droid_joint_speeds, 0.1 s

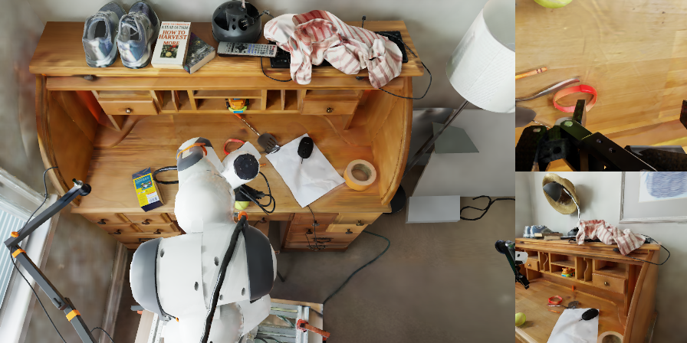R joints 33 -6 -21 -152 64 169 -58, 486 80 186, 40 31 -86, -18 95 26, 89. Camera -31 -91 1218, 45 5 -89, 11 -99 0

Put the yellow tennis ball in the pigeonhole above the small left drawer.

[-0.31, -0.31, 0.30, -0.36, -0.69, -0.13, 0.69, 0.00]
